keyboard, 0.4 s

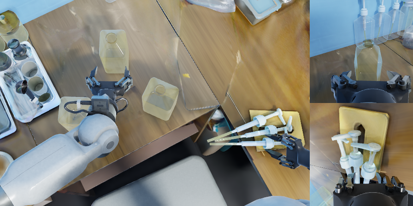R 361 1175 196, -57 70 44, 10 59 -80, 53. L -132 1055 406, 0 53 85, 100 0 0, 89. Camera 1216, 0 96 27, 100 0 0

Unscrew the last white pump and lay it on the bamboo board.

R> d9 r15 s8
